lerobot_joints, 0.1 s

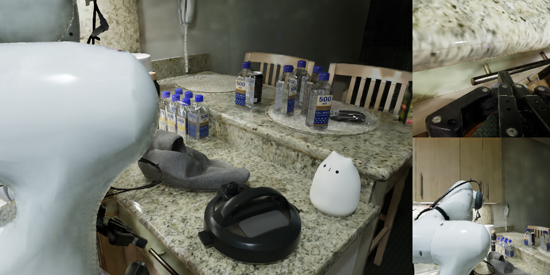R joints 46 48 11 -132 -76 117 -21, 294 188 -40, 50 -64 -58, -57 -75 33, 0. Camera -95 -265 501, 76 51 -41, 56 -83 0
{"j1.pos": 45.8, "j2.pos": 47.7, "j3.pos": 11.4, "j4.pos": -131.6, "j5.pos": -75.6, "j6.pos": 117.1, "j7.pos": -21.1, "grip.pos": 0}

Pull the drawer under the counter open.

{"j1.pos": 45.7, "j2.pos": 48.0, "j3.pos": 11.4, "j4.pos": -131.4, "j5.pos": -75.8, "j6.pos": 117.3, "j7.pos": -21.1, "grip.pos": 0}
